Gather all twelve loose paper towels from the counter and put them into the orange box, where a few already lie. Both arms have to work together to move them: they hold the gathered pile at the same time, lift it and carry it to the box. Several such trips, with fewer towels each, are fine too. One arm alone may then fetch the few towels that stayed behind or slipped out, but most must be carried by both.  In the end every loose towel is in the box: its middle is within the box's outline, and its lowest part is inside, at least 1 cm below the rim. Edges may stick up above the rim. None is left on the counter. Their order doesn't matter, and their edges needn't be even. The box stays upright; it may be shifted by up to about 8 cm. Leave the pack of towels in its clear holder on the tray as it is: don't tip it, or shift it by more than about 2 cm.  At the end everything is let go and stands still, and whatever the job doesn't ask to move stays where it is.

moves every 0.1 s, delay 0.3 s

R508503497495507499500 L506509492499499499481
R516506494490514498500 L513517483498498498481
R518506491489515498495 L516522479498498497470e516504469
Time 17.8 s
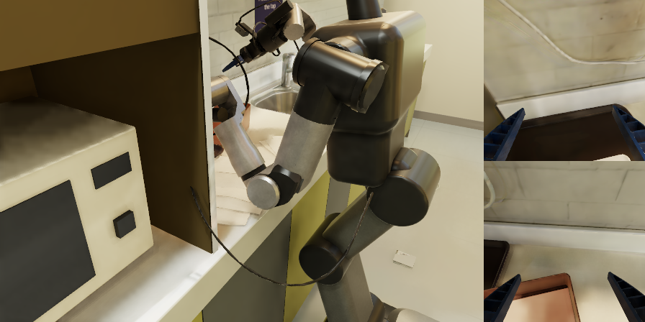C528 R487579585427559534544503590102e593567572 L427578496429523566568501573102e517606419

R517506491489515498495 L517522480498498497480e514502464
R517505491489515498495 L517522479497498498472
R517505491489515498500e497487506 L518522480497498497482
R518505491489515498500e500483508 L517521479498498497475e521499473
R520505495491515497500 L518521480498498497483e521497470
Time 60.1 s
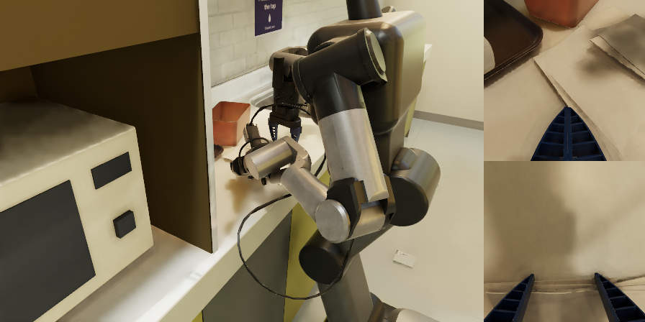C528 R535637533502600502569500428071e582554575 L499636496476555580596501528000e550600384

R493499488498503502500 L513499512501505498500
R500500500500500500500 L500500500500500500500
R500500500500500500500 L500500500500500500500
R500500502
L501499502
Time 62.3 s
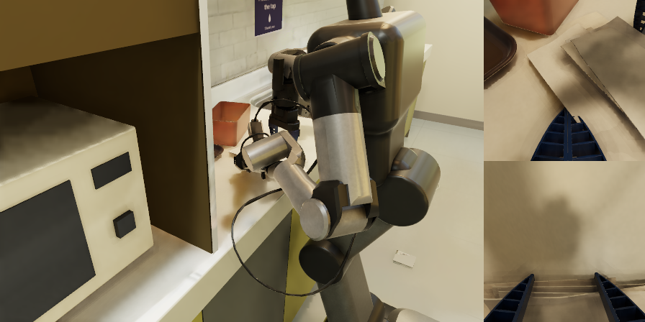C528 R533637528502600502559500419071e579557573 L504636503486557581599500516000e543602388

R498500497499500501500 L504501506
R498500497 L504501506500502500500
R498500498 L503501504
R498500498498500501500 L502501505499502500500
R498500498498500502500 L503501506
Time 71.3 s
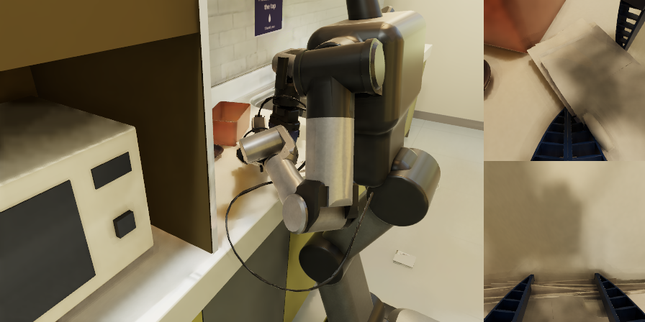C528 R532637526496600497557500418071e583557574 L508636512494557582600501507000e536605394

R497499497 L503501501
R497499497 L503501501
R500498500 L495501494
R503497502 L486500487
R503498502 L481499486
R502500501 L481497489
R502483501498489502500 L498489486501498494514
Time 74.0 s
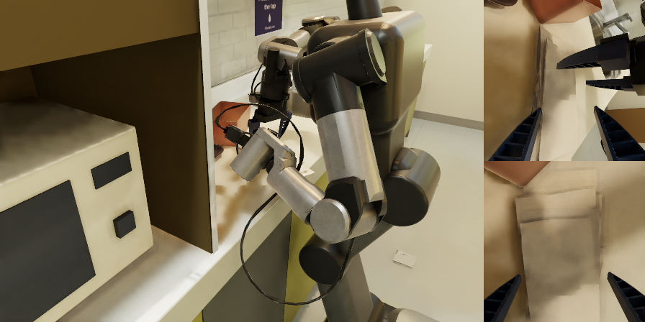C528 R519627520489598514582501557102e560547566 L516619497512538592538413531065e547599382

L498500499
L498500499
hold
hold
hold
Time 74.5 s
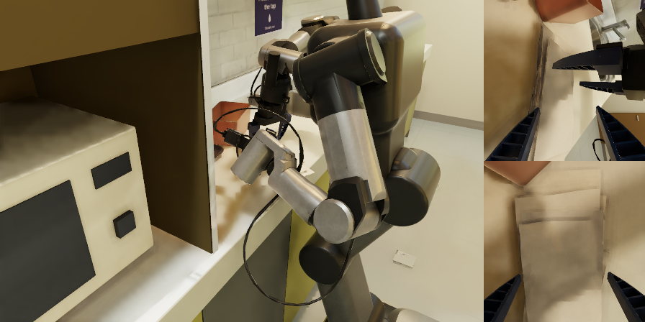C528 R519628520489598514582501558102e560547566 L516619497512537592535412531066e548599382

R499503500
R499506500
R500507500
R500507499
R500508499
R500508500
R501508500
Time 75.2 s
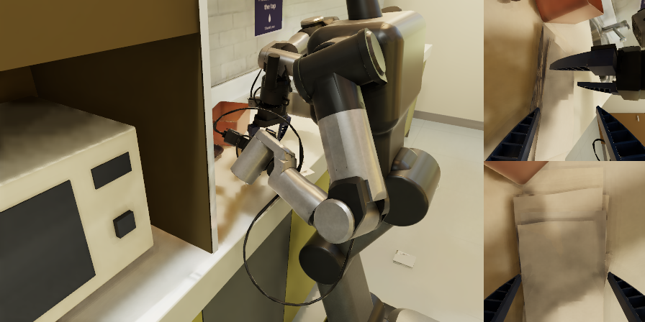C528 R519630520489598514581501558102e560548566 L515619497512537592535412531066e548599382

R500508500
R501507499
R501507499
R501508499
R500500500
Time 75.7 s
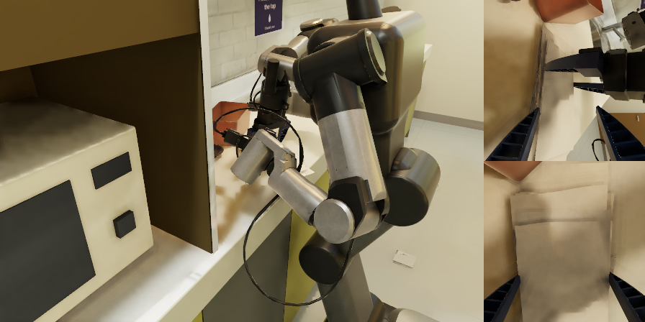C528 R518633520489598514581501558102e560550565 L515619497512537592535412531066e548599382

R500500500
hold
hold
hold
R500499500
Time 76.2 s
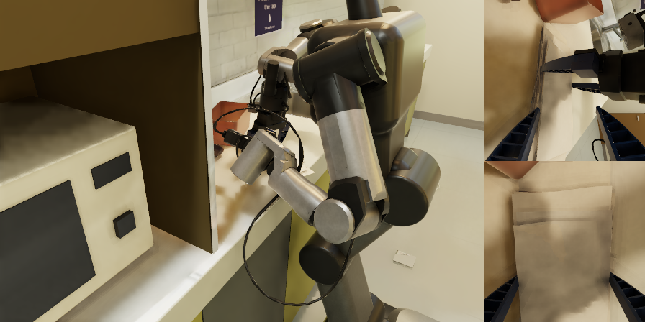C528 R518634520489598514581501558102e560551565 L515619497512537592535412531066e548599382

R500497500
R501497501
R503498501
R502502501
R501505501
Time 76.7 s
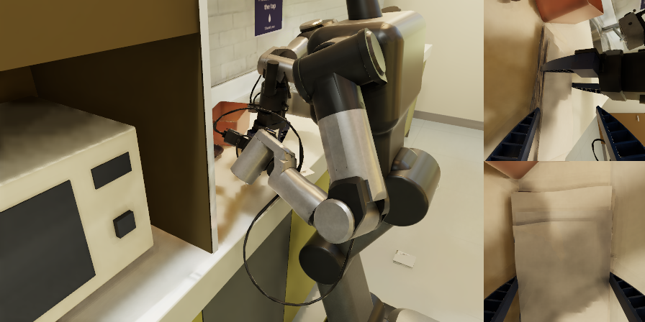C528 R518634520489598514581501558102e560551565 L515619497512537592535412531066e548599382

R501507501
R501508501
R500500500
R500500500
R500499500
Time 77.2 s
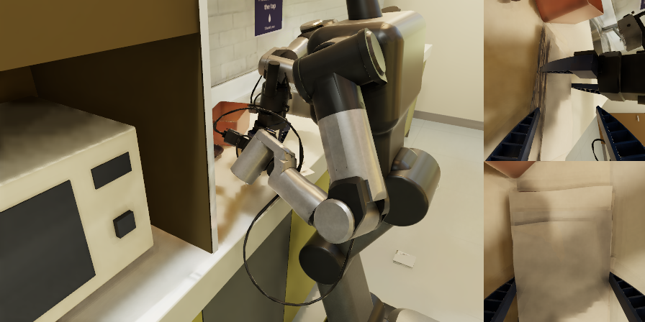C528 R519635520489598514581501558102e560551565 L515619497512537592535412531066e548599382

hold
R500498500
R500497500
R500498500
hold
hold
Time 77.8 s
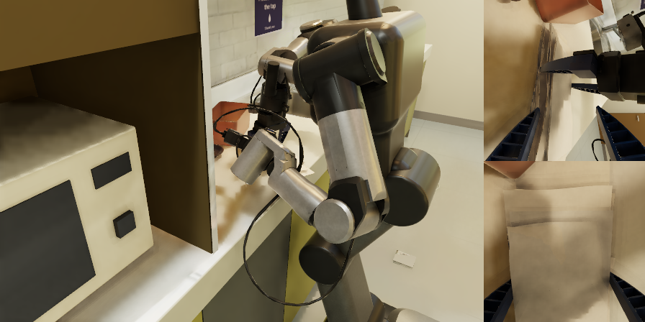C528 R519635520489598514581501558103e560551565 L515619497512537592535412531066e548599382

R500497500
R500495500
R502496501
R503498502
R502502502
R501505501
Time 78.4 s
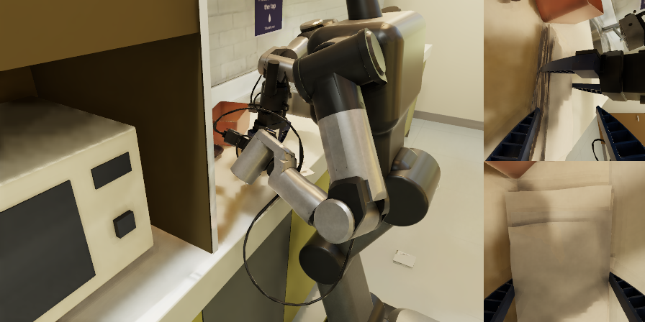C528 R519634520489599513581501558103e560551565 L515619497512537592535412531066e548599382

R501507500
R501506500
R501505500
R500500500
R500500500
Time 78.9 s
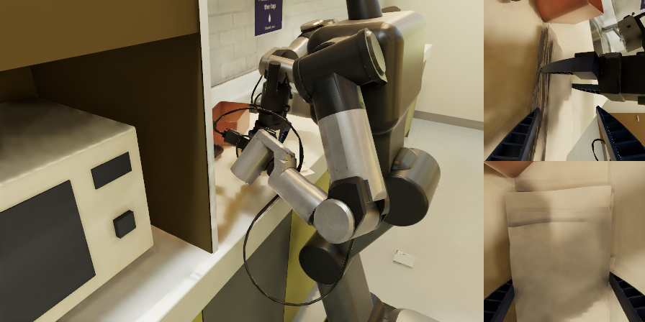C528 R519635521489598514581501558103e561551566 L515619497512537592535412531066e548599382

R500499500
hold
R500498500
R500497500
R500498500
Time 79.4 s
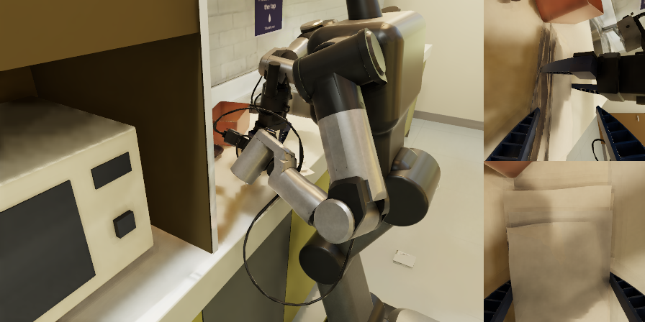C528 R519635521489598514581501558103e561551565 L515619497512537592535412531066e548599382

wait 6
R500497500
R500496500
R502496501
R503498502
R502502502
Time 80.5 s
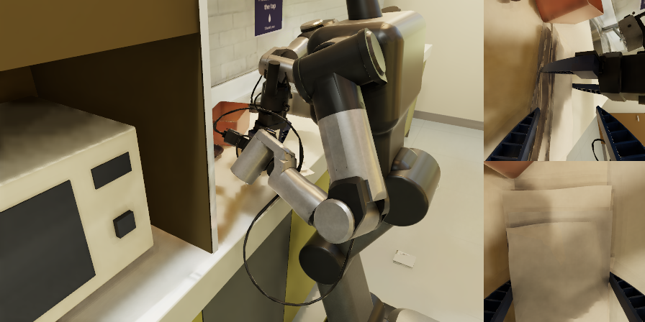C528 R519634520489599514581501558103e561551566 L515619497512537592535412531066e548599382

R501505502
R501505501
R499503499
R496502497
R500500500
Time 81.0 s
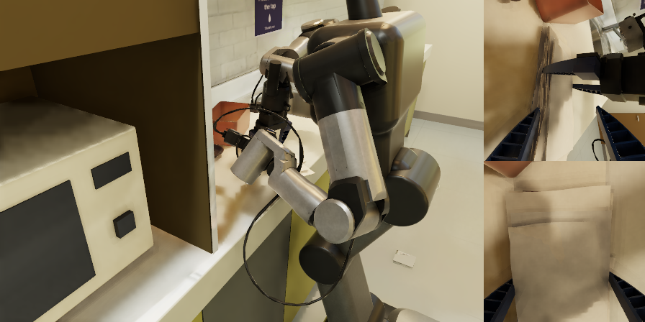C528 R520634521489598513581501558103e561551566 L515619497512537592535412531066e548599382

R500500500
R500499500
R500499500
R500498500
R500497500
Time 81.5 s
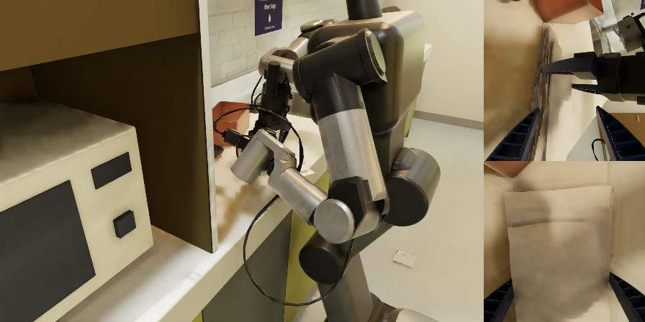C528 R519635521489598514581500558103e561551565 L515619497512537592535412531066e548599382

R500497500
hold
hold
hold
hold
hold
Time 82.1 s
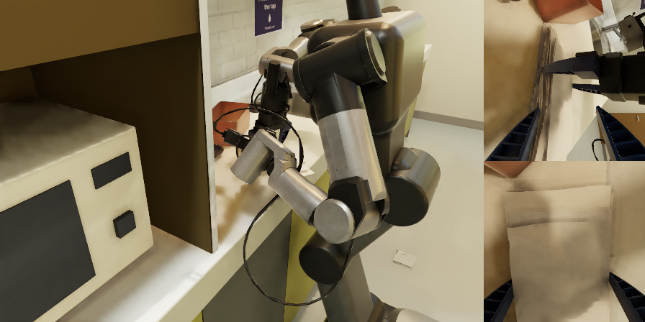C528 R519634521489598514581501558103e560551565 L515619497512537592535412531066e548599382

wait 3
R500499500502500497500
R500497500505500494500
R499498501503499496500
R501500502
R502501502
hold
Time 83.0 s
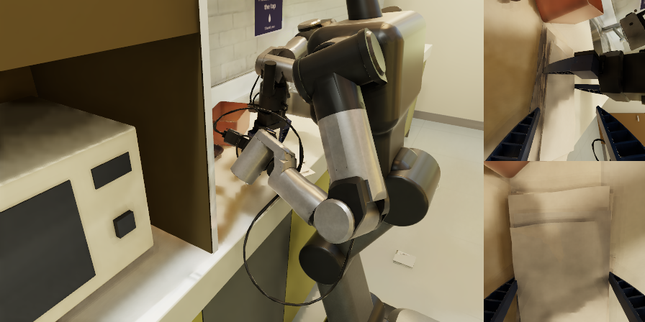C528 R520633521494598517581494558103e558550564 L515619497512537592535412531066e548599382

hold
hold
hold
hold
hold
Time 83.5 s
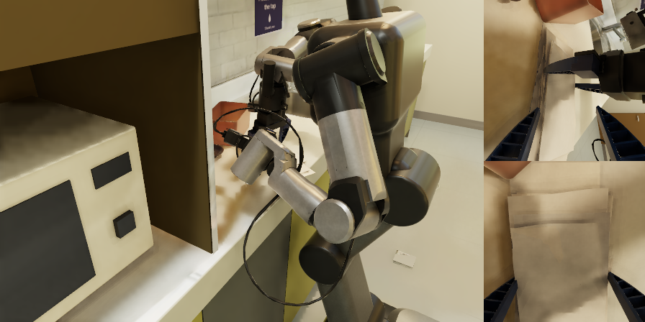C528 R520633521495598517581494558103e558550563 L515619497512537592535412531066e548599382

hold
hold
hold
hold
hold
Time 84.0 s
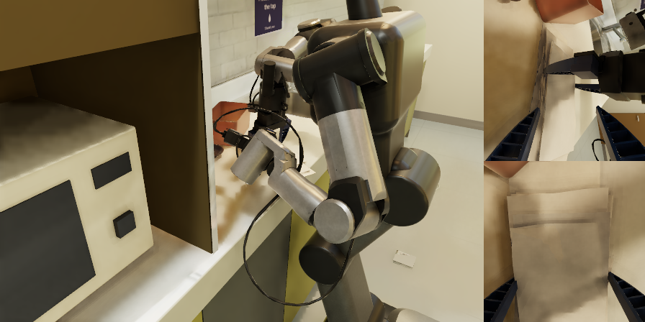C528 R520633521495598517581494558103e558549564 L515619497512537592535412531066e546600383

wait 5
R500488500499500503500 L491500506497504512460
R500476500497500505500 L483500512495508525460
R502479502495511504500 L482498515496510529460
R505489503493521501500 L485499513496511527468
R508495504493524499471 L487501511496510524480
R509496504494525499471 L488501511496509523500
R509496504495525499471 L491503509495508522500
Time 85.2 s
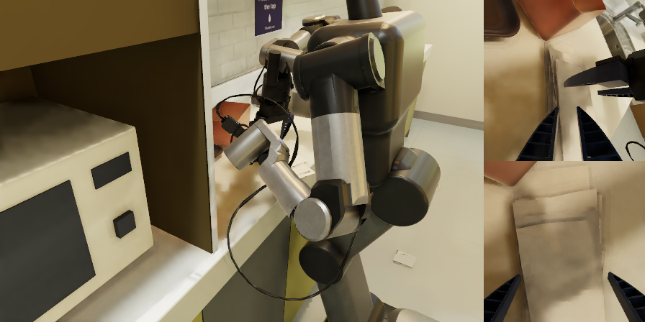C528 R522627521493599512589501546103e563547567 L508620502507547588568433530004e537601386

R510497504495524499486 L492503508496508521500
R510498504496524500484 L494503507497507518500
R510498504497524499490 L494505506497506517500
R511498503497524499489 L495506506497506515500
R510499504497525500493 L497507505497506514500
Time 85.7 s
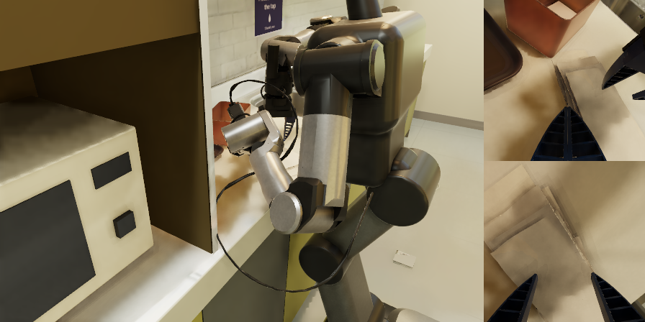C528 R527625523498600505600502502059e570547571 L502621506499554584592467522000e528602390

R511500504498524500494 L498507504498505512500
R512499504498524499500 L499508504498504510500
R513501505499527499500 L499510503498503508500
R514503506500529499500 L500510503499503507500
R515507505501528499500 L501511503499502505500
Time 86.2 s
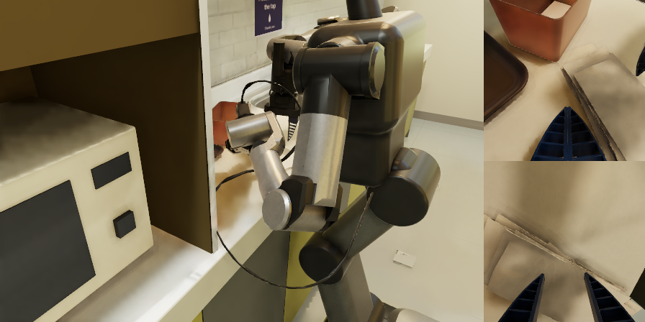C528 R532625525500600501591500458046e576548574 L500625508493557582599491515000e526602391

R515511505501528499500 L502513502499501504500
R512519504501518499500 L506517504
R507526502501508499500 L509522506
R505521500500504499500 L509519505
R504515499499503499500 L506513503
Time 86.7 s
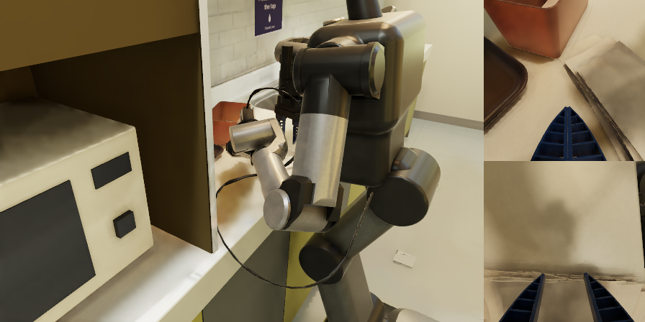C528 R538630528501600502562501421046e582551576 L500630509490557582599501512000e527603391

R500508499 L505507503
R498504498 L505504503
R492501495499500502500 L507502505500502500500
R489501493498500503500 L509501506500503500500
R487500491497501504500 L511501507500504500500
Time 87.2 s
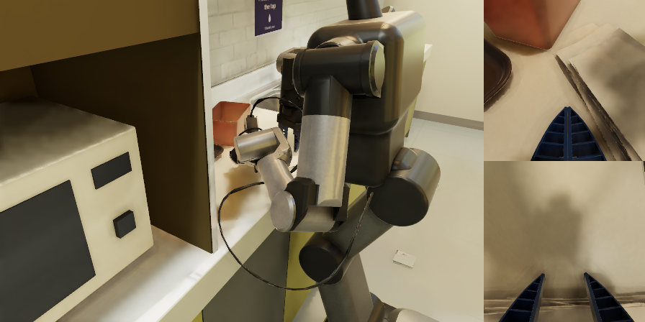C528 R539637527502600501559500419046e583555575 L502636511490557581599500512000e530604392

R487500491497501504500 L511501507500504499500
R491500494498500503500 L509501504
R495500497 L507501501
R497500498 L507501500
R497499498499501501500 L508501500
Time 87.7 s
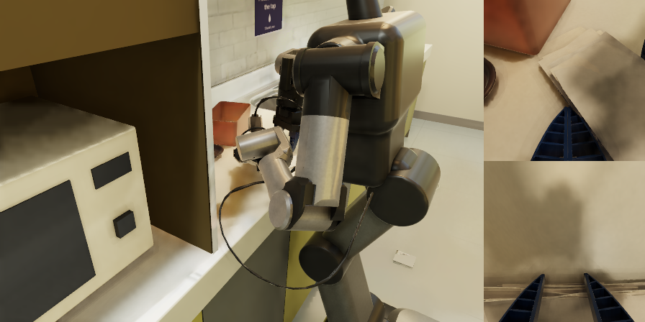C528 R534637523496600497559500419046e582556574 L506636514494557582600500507000e529604394

R497499498 L507501500
R498500499 L506501501
R497500499 L506501501
R497500499 L506501501
R498499499 L506501501
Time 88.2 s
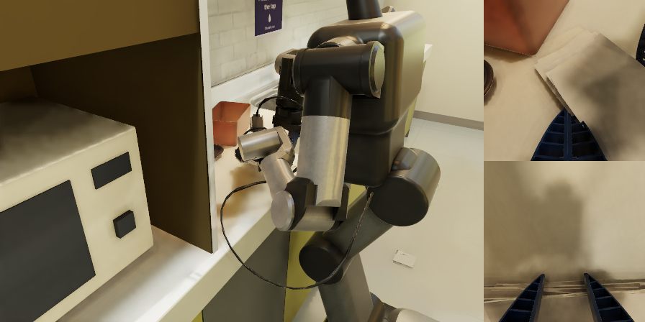C528 R534637523496600497558500419046e582556574 L507636513493557582600501508000e530604394

R498499499 L506501501
R497500499 L506501501
R497500499 L506501501
R498499499 L506501501
R498499499 L506501501
R497500499 L506501501
R497500499 L506501501
R498499499 L506501501
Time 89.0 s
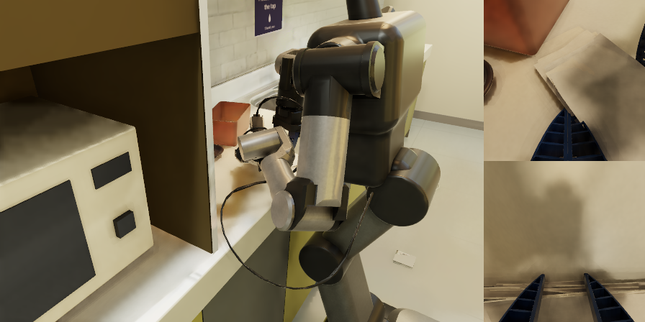C528 R534637523496600497558500419046e582556574 L507636513493557582600501508000e530604394

R497499499499499501500 L506501501
R497499498 L506501501
R497499498500499501510 L506501501
R497499499500500501510 L506501501
R498499499500500501513 L506501501
R498500498499500500508 L505501501
R498500498499500500512 L505501501
R498499498500500501509 L505501501
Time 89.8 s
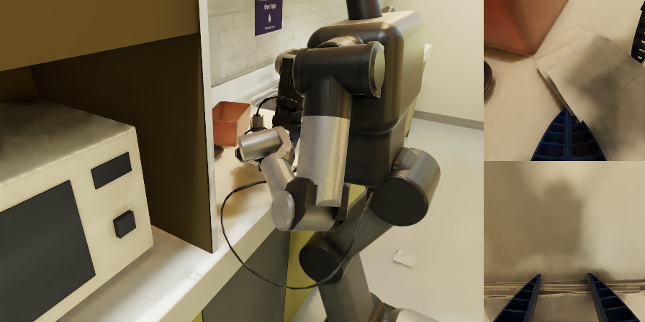C528 R534637523495600497559500419057e582556575 L507636514494557582600501507000e530605394

R498499498500500501506 L505501501
R498500498 L504501500
R498500498 L504501500
R498499497 L504501500
R498499497 L504501500
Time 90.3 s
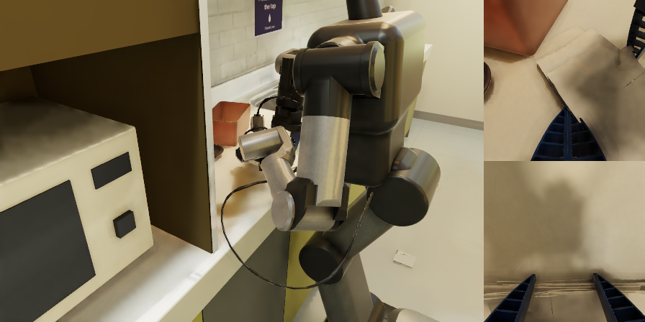C528 R534637524495600497559501419068e583556575 L507636514494557582600501507000e530604394

R498500497 L504501500
R498500498 L504501500
R498500497 L504501500
R498499497 L504501500
R498499498 L504501500
R498500498 L504501500
R498500497 L504501500
R502498500 L496501494
R505497502 L487500487
R503498503 L482499487
R501499502 L481497489
R501482501498490502500 L498489485501498494514
R502465502496480503500 L511481480503496487508
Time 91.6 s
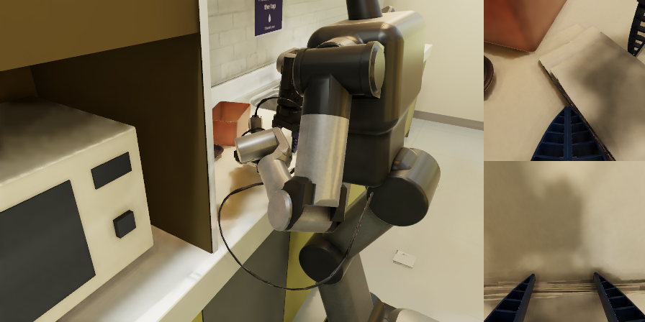C528 R535636524494600497559501420069e584554575 L504636510496557582600499506000e528602390

R496470505498477504500 L516481479503495484510
R494484504501477504500 L513483480502494484500
R494493500503475502533 L509486486502494484510
R491496500505472501533 L506490491503494484508
R488497498506470500521 L504491494503494484511
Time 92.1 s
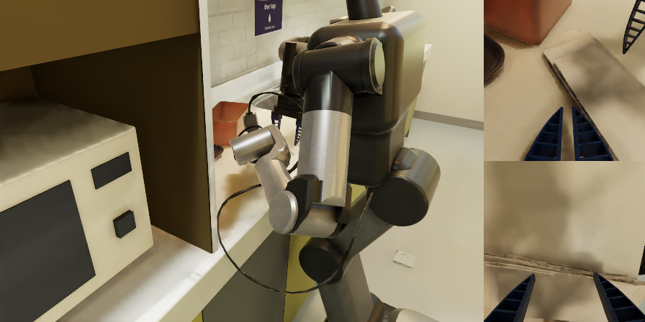C528 R535627524493599491583501444069e586548577 L509628502503554584596477512013e529599383

R486497497507470500500 L503491495502493484508
R484497497508470500500e472505489 L502491496502493484512
R484498496509469500500e472505488 L502492496502493484508
R483498495508471501500 L501493497502493484512
R483498496508472501500 L502493497502493484509
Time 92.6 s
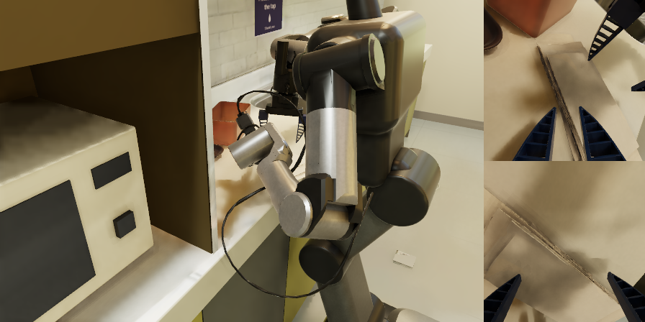C528 R530625523496600499600504496102e576547574 L513624499509548587583448520030e533597378

R484498497508475500500 L501495497502493484513
R485498497508477500500 L501496498502493484509
R487499497507482500500 L500497499501492483513
R490499498505485500500 L499497499501492483509
R493506499503490500500 L499498499501492484513
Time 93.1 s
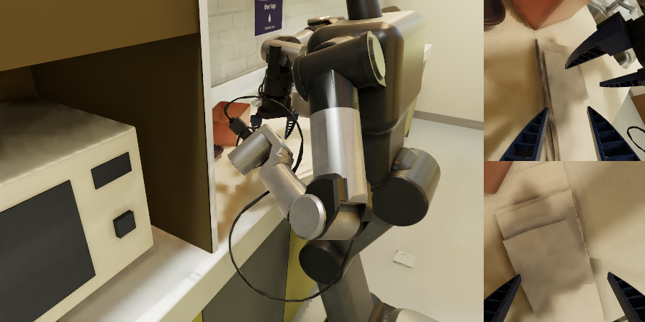C528 R522625521492599510589502545102e565547569 L515620498513542590561425527049e538596378

R496513500502496501500e495499496 L499500499501492484509
R499510499e497498498 L499500500501496491505
R500503501 L498501500
L497500500
L497500500
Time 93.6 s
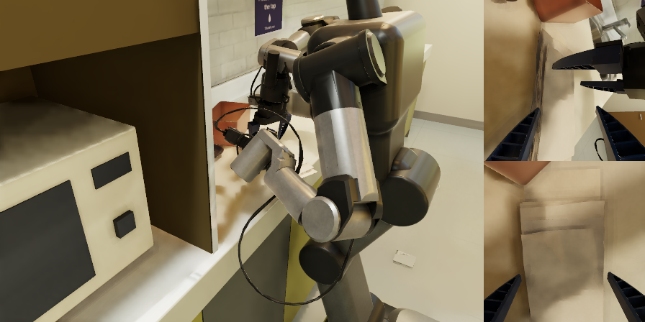C528 R519628520490599514581500558102e560547566 L516619497513537592535412531066e542597378

L497500500
L497500500
L498499500
hold
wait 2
R500503500
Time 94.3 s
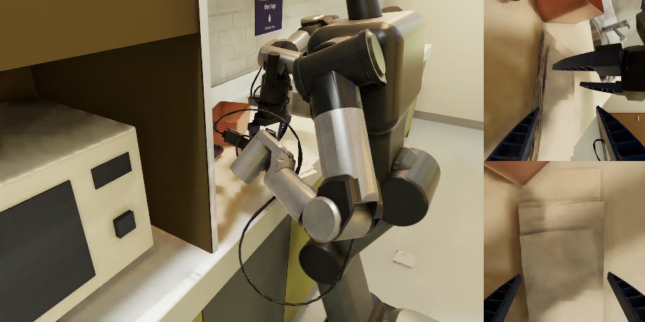C528 R519628520490598514582500558102e560547566 L515620497512537592535412531066e542597378

R500506500
R501508499
R501508499
R501508500
R501507500
R502508500
R502508500
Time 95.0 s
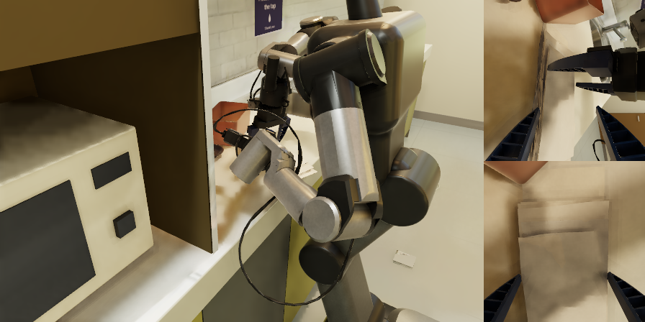C528 R518631520489598514582500558102e560548565 L515620497512537592535412531066e542597378

R502507500
R501507500
R501508499
R501508499
R502506499
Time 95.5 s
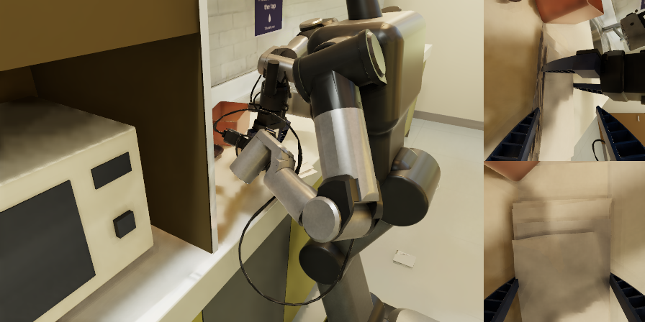C528 R518634520489598515582500558102e560550565 L515619497512537592535412531066e542597378

R502504500
R500500500
hold
hold
hold
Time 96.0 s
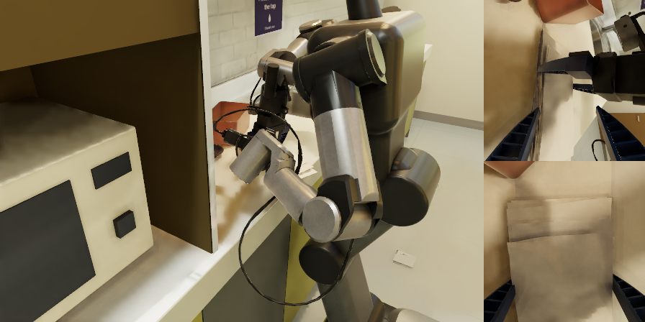C528 R518636520489598515582500558102e560551565 L515619497512537592535412531066e542597378

hold
R500499500
R500497500
R502497501
R503498501
R503501502
R502504502
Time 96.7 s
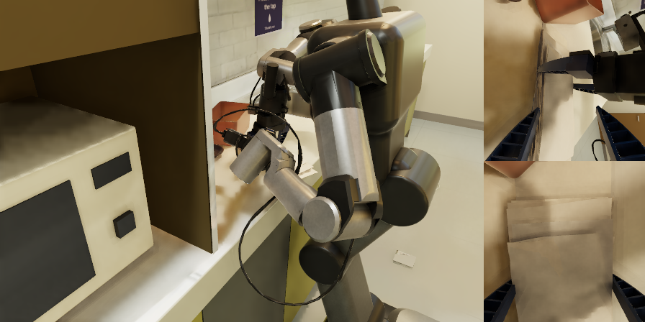C528 R518635520490598514581500558102e560551565 L515619497512537592535412531066e542597378

R502505502
R501504501
R501503500
R501503500
R501502500
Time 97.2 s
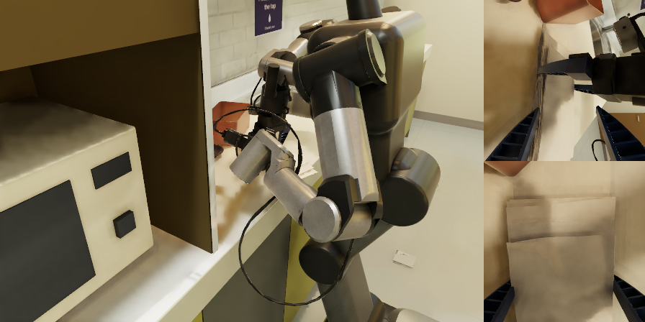C528 R519636521490598514581500558102e560551565 L515619497512537592535412531066e542597378

hold
R500500500
hold
hold
hold
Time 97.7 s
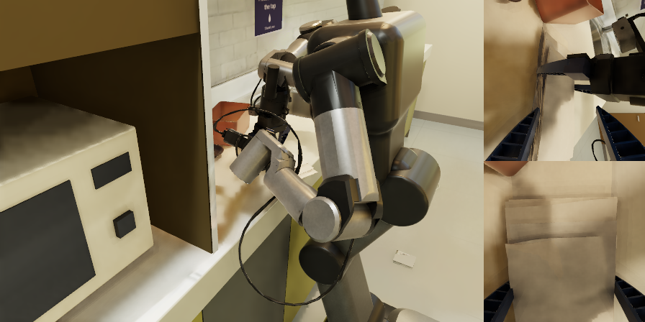C528 R519637521490598514581500558102e560551565 L515619497512537592535412531066e542597378

hold
R500501500500500500486
R500502500500499499486
R500502500500499499489
R501501500500500500489
R504499497498500503489 L501501502
R506496494495500506490 L503503503
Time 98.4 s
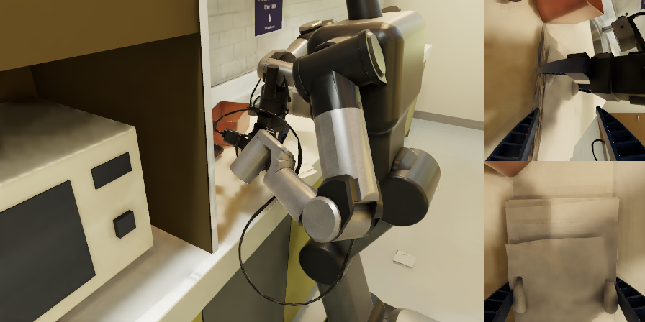C528 R518637521490598514581500559100e561551566 L515619497512537592535412531066e542597378

R508494494491500510490 L504503504
R508494496491500512490 L504504504
R508496499493501508490 L503503503
R507496499493501508490 L504503503
R504495501492501511490 L504503504
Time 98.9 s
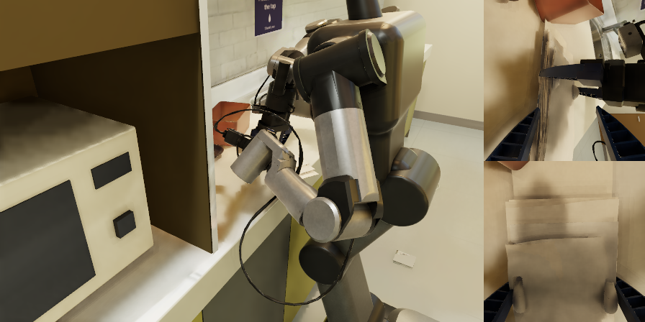C528 R519635519475597505579517558100e569551570 L516620499512537592536412531066e543598379

R506496502493500509490 L504503503
R507497502493500507490 L503503503
R506497502493500508490 L504504504
R505499502496501504490 L503503503
R505501502 L502502501
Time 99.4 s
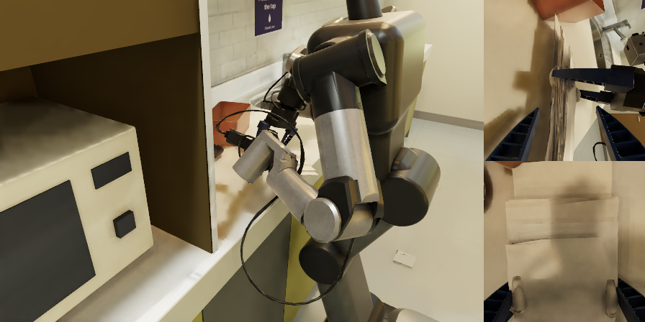C528 R520632518459591493575538555100e584550576 L517621500512537592536412531066e543598380

R503501501
R503501501
R502501501
R502501501
R502501501
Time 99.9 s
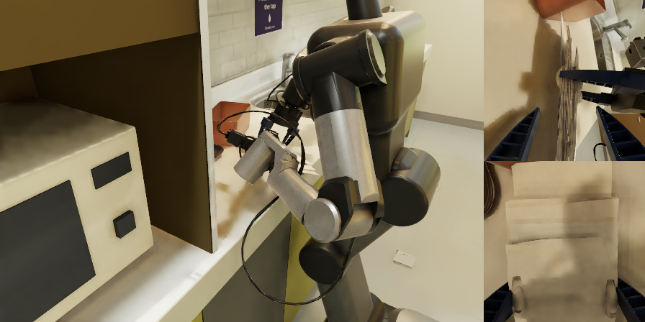C528 R521631519456589490573543553100e591549578 L518622501512537592536412531066e544599382

R502501501
R501501501
L502503510
L503506517
L503506518
L501504510
L501503508
L501504509
L502503509
L501503507
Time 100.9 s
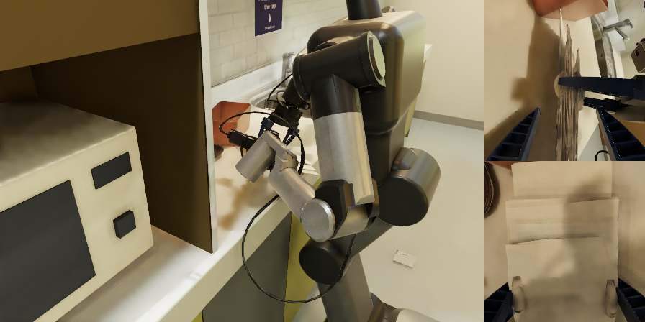C528 R521631519456589490573543553100e591549578 L518624507512537592536412531066e544602387

L501503507
L500503507
L501502507
L500502505
L500501502
